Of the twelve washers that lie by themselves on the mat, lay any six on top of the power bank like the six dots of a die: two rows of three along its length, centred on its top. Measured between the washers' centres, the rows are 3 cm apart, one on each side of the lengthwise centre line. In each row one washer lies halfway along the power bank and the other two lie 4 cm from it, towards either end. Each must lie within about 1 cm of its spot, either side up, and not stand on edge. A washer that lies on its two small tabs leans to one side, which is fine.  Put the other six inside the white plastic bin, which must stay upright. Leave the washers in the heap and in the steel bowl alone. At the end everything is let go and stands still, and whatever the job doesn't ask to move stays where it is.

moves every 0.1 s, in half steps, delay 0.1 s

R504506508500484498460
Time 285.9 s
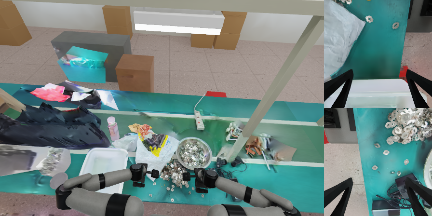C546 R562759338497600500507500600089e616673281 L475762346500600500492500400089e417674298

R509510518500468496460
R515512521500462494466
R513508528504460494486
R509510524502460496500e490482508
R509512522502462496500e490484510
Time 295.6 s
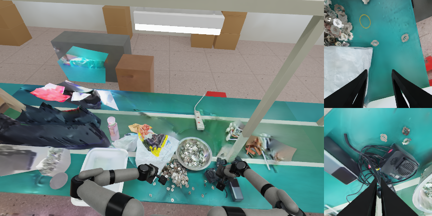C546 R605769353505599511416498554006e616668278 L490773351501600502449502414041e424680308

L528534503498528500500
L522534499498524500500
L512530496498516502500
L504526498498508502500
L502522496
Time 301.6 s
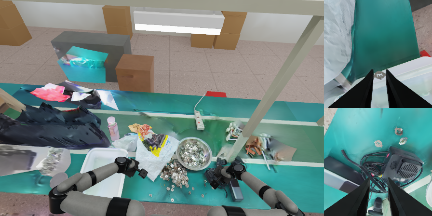C546 R602772351506600507435499576029e616669278 L459764356501600500457500410020e416665292

R486514489496514504500 L436498512502482502490
R486514489496514504500 L442498510502484502490
R484514489496518504500 L434498510502482500490
R479518487496520504500 L419496517502478502490
R484514489496514502500 L436498512502482504490
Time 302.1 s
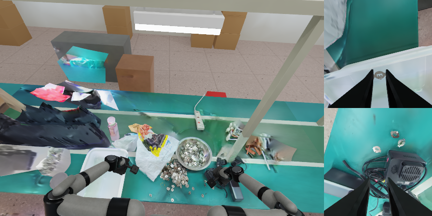C546 R601774349505600504448499586029e616670278 L443764358501600500471500404020e415663289

R486516489496514504500 L446500508502484500490
R484516491498518504500 L436500510502482500490
R482520489498520504500 L415498515502478502490
R482514491498512504500 L438498510502484502490
R484514493498512506500 L446502508502484500490
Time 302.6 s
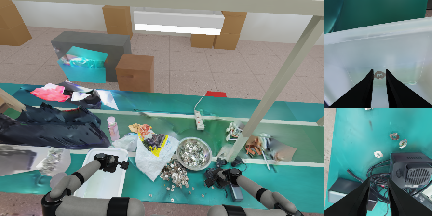C546 R600777347505600502462500593029e616671278 L428764361500600500486500401020e414663287

R482518493498518506500 L436506510500482500490
R482520493498520506500 L422506513500478502490
R480516497498512506500 L444504508502484502490
R484518499 L462508505
R488520500 L462510507
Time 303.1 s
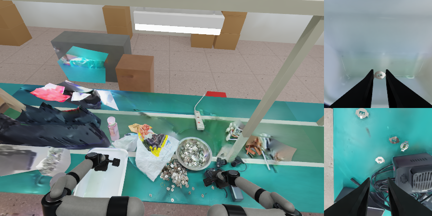C546 R598780346502600499474501597029e617673279 L415765363500600500499500400020e414664288

R490522502 L456510508
R496518502 L468510507
R494514502 L478508507
R494510504 L482506507
R494510504 L482504507
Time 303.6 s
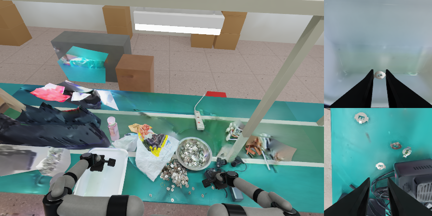C546 R597784345500600498475502597029e616675280 L408767363500600499500499400020e414666289

R496510504 L482502509
R496508506 L484502507
R496508506 L484502507
R496508506 L484504507
R496506506 L488502504
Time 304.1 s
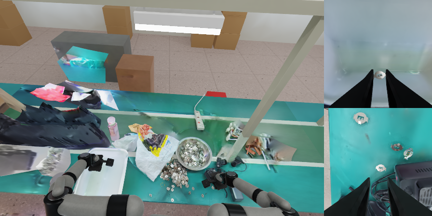C546 R597786345500600498475502597029e616676280 L405768364501600500501500400020e414667289

R496504506 L492500504
R496502506 L494498504
R496502506 L494498504
R498502504 L494498504
L494500504
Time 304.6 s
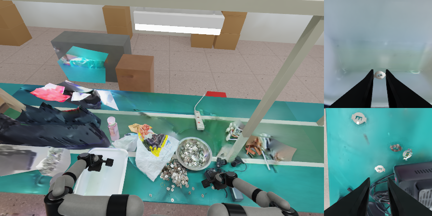C546 R596786345500600499474501597029e616677281 L404768364501600500500500400020e414667290

L494500504
L496500502
hold
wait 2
R500508500502508500500 L500530500
R500516500502514500500 L500560500
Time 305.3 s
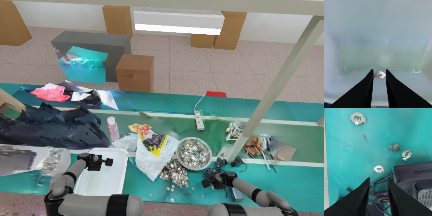C546 R597786346501600500475500597029e616677281 L403769365500600501501501400020e414668290

R496520496498516500500 L504574494
R492522496498510502500 L508576494
R494522498 L504574498
R496522496 L502570500
R496520498 L504548498
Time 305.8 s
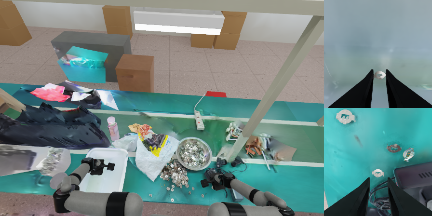C546 R597791346501600500483500599029e616680282 L403786365500600501501501400020e414677296

R496518500 L504528498
R496510500500500502480 L500510500500500500516
R498504498498498500480 L498500502500500500516
R498500500500498500490 L498498502500500500513
R500500500500500500490
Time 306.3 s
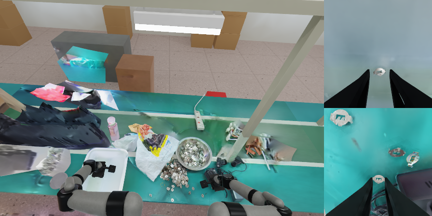C546 R597794346501600500483500599020e616682283 L404791364500600500500500400034e415682298

R500500500500500500490
hold
hold
R498470498 L500462500
R498442498 L500426500
R498426500 L516398501
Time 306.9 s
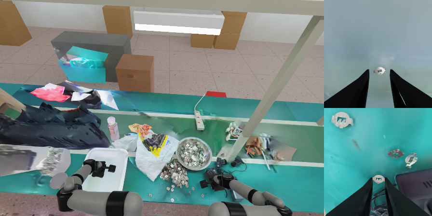C546 R595792346500600501482499598020e616681283 L405788364500600500499500400034e415679297

R510426498 L528398495
R508428492 L554404488
R504430490 L566406486
R504458492 L540440490
R504486492 L508474498
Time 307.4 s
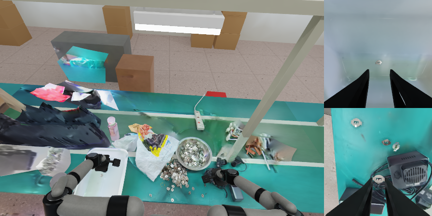C546 R596774348501600502482498598020e617671277 L417765364500600501498501400034e414665288

R500500490 L490502490
R498502488 L492504488
R498502488 L492504488
R498502488 L496502494
R498502492
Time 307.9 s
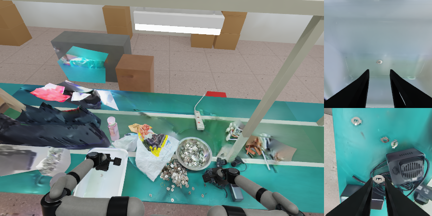C546 R596773348501600502483498598020e616669277 L417763364500600502498502400034e414663287

R500502496
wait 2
R508494500498504500490 L528498489500500500507
R514488499498506500490 L557496480500502500507
R522482505500508500490 L579492479
R518486507502506500490 L552486498
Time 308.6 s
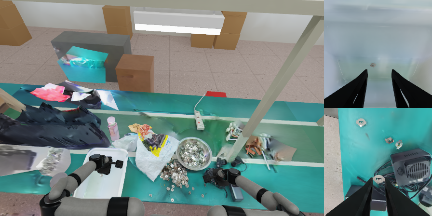C546 R597773345500600499486501599020e617669276 L423764359499600499500499400040e414662286

R518486511504506500490 L548490496
R524490509502508500490 L562494488
R530488511504508498490 L579496481
R522490509504506498490 L554492494
R520492509502506500490 L552496496
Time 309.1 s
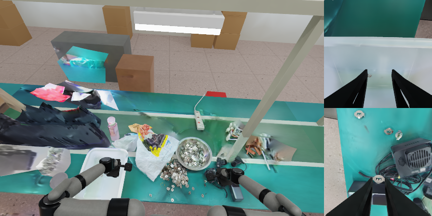C546 R601771345500600499491501600020e617668275 L436763354499600499500499400040e415661285

R527490513502508500490 L566498490
R531490513504508498490 L587500481502506498500
R520494505 L562498494502506498500
R520494507502506500490 L554498494
R526494511502508500490 L564500490
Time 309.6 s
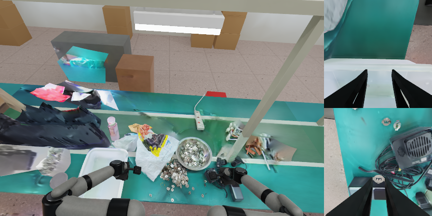C546 R606770346501600499497501600020e617667274 L449764350499600500500499400040e415663287

R531492513502508500490 L583504481502506498500
R520494507 L564502492504506496500
R520496503502506500490 L558502490
R524498505502508500490 L564504486
R530496509502510498490 L581510477
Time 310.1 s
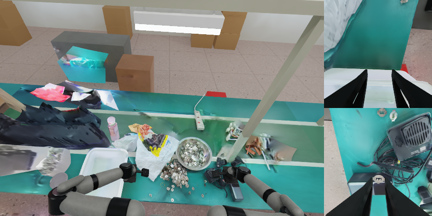C546 R611769347500600500502500600020e617667274 L462765347498600501500501400040e417666292

R522496509502506498490 L563506484500506498500
R518496507502506500490 L558506486
R526498507502508500490 L565506484e524520543
R532498509502508500490 L587510477502506496500e530528553
R522498507 L562504488502506496500
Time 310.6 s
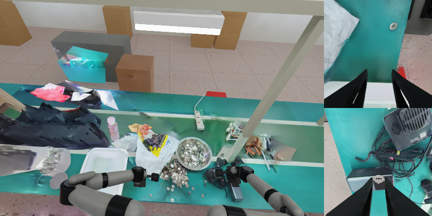C546 R617769348500600500509500600020e617667274 L477768340498600499500499400040e420673301

R518498505502506500490 L556502496504504498500
R522500507502508500490 L564506488
R530498509502510498490 L585512477502506496500
R522498509502506498490 L565506484502506494500
R516500509502504500490 L560506486e535528535
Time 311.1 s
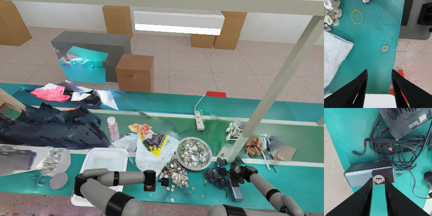C546 R622769348501600500514500599020e617668274 L491771336499600500498500400040e427683311

R522502507502508500490 L565508484e546538542
R528502507502508500490 L581510485
R518500507 L556508488
R518502509502506500490 L556512486
R518504511502508500490 L562512488e553554526
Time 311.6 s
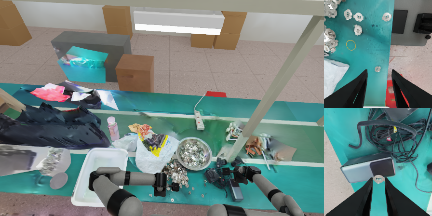C546 R628770348501600500520500598020e617668274 L505773331500600500497500400040e436694319

R524506509502508500490 L581518477500504498500e567568525
R512504510 L559508484
R512506510502504500490 L554512492
R510508512502506500490 L550518496
R510510512502506500490 L554520488
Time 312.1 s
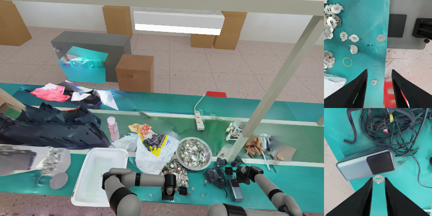C546 R632771348501600500526500597020e618670275 L517778327499600500496500400040e447705323

R508508510 L550512488
R508506510502504500490 L538510495
R506502510 L524504499
R500506510 L512508502
R500510510 L506514504
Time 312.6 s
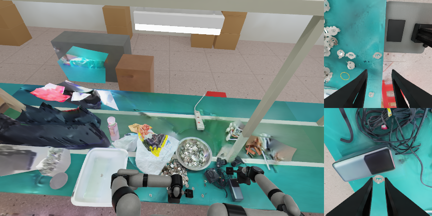C546 R634773348501600499529501596020e618671276 L525781325500600500496500400040e455711324

R500512510 L506516504
R500508510 L510510506
R500506512 L510508508e506480510
R502504512 L508508508e508478510
R502506512 L508504512
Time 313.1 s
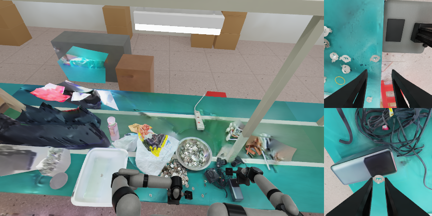C546 R634776348500600498529502596020e618673277 L524785324499600499496499400040e455710324

R502506512 L510504510
R502504512 L508504506
R502500512 L508500506
R502498512 L508496506
R502496512 L508496506
